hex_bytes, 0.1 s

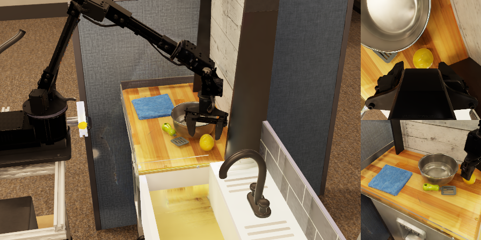R 57 617 950, 0 100 2, 97 0 -24, 50. Camera 673, 0 53 85, 100 0 0

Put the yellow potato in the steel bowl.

7FE7FB81A80A7FF801000
